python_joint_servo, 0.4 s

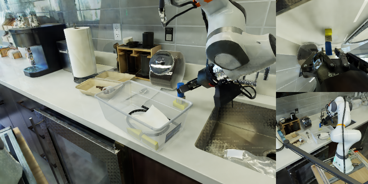R joints -25 53 0 -81 50 106 -136, 658 -106 97, 10 78 -62, -99 13 0, 53. Camera 81 -439 419, 61 65 -45, 71 -70 -6
arm.servo_j([-0.442, 0.918, 0.008, -1.411, 0.878, 1.844, -2.368])
arm.gripper.move(0.053)

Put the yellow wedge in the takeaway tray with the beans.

arm.servo_j([-0.437, 0.741, -0.042, -1.523, 0.868, 1.849, -2.234])
arm.gripper.move(0.049)
